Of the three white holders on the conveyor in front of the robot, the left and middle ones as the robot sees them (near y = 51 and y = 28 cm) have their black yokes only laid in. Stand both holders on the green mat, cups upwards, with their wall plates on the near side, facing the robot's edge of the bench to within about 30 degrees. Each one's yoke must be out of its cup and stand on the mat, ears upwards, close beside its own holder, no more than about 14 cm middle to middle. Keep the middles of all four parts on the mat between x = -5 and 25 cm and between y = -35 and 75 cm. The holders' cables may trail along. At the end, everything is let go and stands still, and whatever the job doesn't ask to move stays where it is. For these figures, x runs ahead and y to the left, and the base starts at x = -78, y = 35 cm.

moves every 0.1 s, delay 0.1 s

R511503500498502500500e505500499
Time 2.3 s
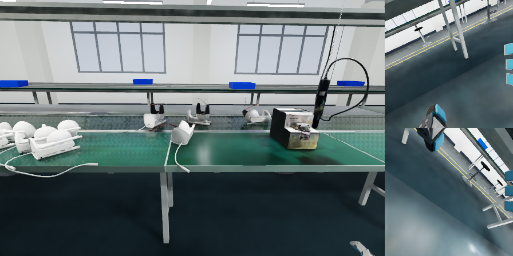C518 R627665370487571570401497485141e624636267 L389694339468538586594507532145e380643252 E500519

R540510498493506501500e518498497
R577515495489511502500e535496493
R608512489486515503500e548491490
R627501482485517505500e557485485
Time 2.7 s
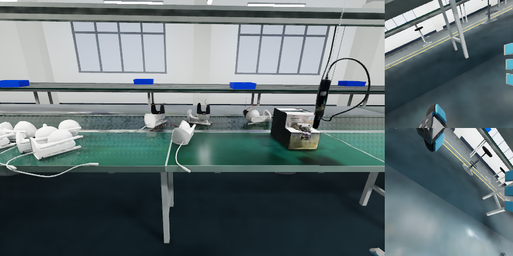C518 R651670369493579561400493498141e634634265 L389694339468538586594507532144e379643252 E500519

R634483476487517506500e562479480
R631461472490514505500e562472477
R620438472495510504500e560465474
R603420474499506502500e552462473
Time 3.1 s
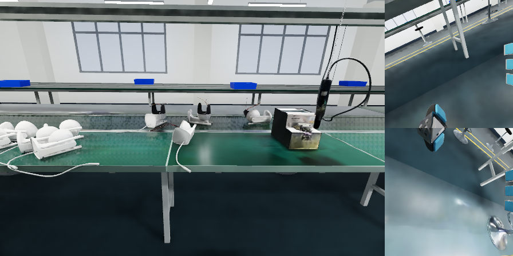C518 R706660359498589545403487521141e659625257 L389694339468538586594507532144e380643252 E500519

R582411477501502499500e543462474
R561412480502500497500e533465477
R540427485502499496500e523472483
R521454492502499497500e513483489
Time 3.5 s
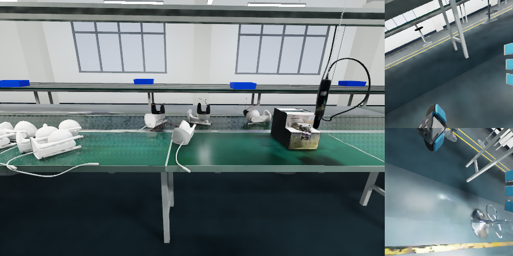C518 R736628351500589545404488524141e676611248 L389694339468538586594507532144e380643252 E500519

R507483497e505494496
R501497499
hold
hold
